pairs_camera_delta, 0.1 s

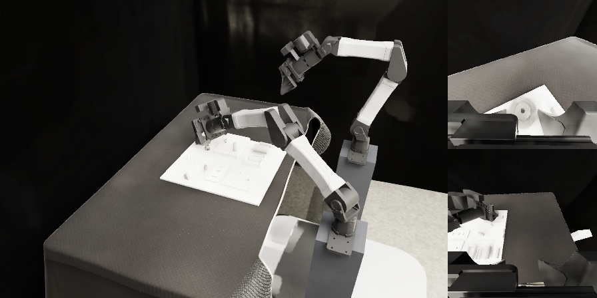R 256 -248 1517, -68 43 60, 39 -48 78, 74. L -83 -38 1556, -55 12 82, 75 -35 56, 73. Camera 819, 0 -85 -53

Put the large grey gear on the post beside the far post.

R: position x=+0 y=+0 z=+0 rotation rx=+0.0 ry=+0.0 rz=+0.0 | L: position x=+0 y=-4 z=-2 rotation rx=+0.6 ry=-0.4 rz=+0.5 grip=+1
